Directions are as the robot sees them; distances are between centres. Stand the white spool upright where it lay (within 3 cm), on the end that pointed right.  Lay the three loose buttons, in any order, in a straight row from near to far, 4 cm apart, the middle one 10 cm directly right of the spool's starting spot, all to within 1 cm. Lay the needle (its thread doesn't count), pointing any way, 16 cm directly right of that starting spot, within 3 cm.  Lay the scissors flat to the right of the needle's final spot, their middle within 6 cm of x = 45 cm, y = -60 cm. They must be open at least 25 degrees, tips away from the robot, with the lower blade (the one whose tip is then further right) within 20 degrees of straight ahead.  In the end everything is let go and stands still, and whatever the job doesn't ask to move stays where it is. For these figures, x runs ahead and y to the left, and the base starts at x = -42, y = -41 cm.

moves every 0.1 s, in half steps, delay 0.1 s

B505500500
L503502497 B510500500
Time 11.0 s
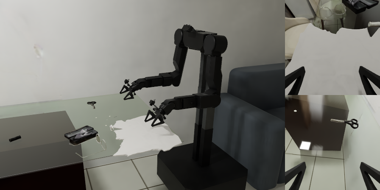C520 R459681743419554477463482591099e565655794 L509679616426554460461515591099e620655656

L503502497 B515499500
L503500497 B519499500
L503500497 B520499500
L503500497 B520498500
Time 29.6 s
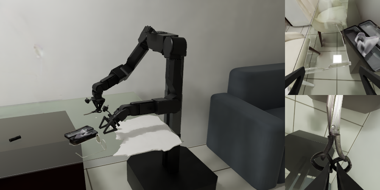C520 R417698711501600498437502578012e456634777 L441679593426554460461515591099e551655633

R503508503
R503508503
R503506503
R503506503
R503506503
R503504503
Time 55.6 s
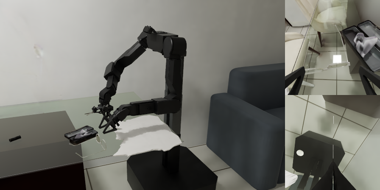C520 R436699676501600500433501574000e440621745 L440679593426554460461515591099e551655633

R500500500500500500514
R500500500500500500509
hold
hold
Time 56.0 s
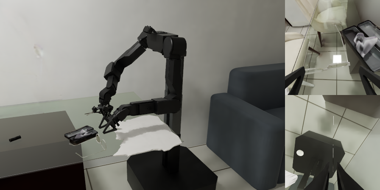C520 R436699676501600500433501574013e440621745 L440679593426554460461515591099e551655633

hold
R500494500
R502486501
R504468510
R506452522
R504458543498498504515
R494470556500498506515
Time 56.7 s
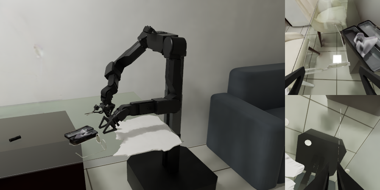C520 R440695677503600499433503575016e439621747 L440679593426554460461515591099e551655633

R498480553500498504509
R501488535
R498500525
R498512525
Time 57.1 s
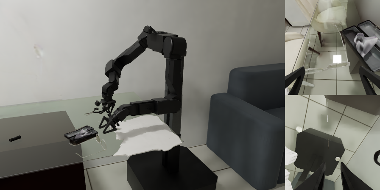C520 R440692683502600498433503574027e438619754 L440679593426554460461515591099e551655633

R500518532
R499520528
R494516519
R491516516
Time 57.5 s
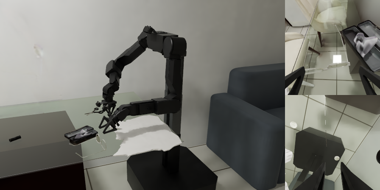C520 R442694685502600498433503574027e439620756 L440679593426554460461515591099e551655633

R491518516
R494516515
R493514512
R493510512
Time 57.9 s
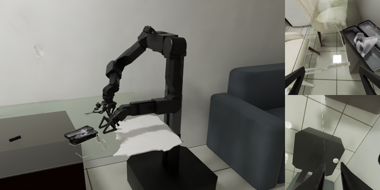C520 R441697686502600498433503574027e440621756 L440679593426554460461515591099e551655633

R493506512
R494504508
R494502508
R494502508
R494502508
R497502507
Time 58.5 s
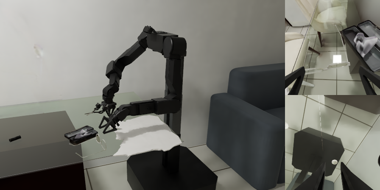C520 R441697687502600499433502574027e440621756 L440679593426554460461515591099e551655633

R498502506
R498500506
R498500504
R498500504
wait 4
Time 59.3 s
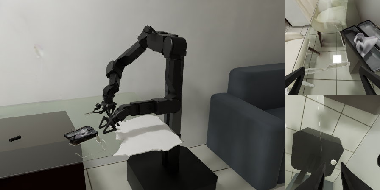C520 R441698687501600499433501574027e440621756 L440679593426554460461515591099e551655633

hold
R501504503
R502506505
R502510505
R503510503
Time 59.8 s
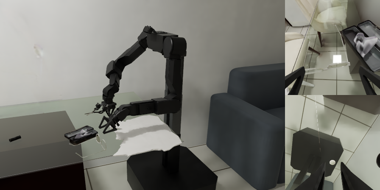C520 R440698688501600499433501574027e440621757 L440679593426554460461515591099e551655633

R502510501
R500512500
R503510499
R503508499
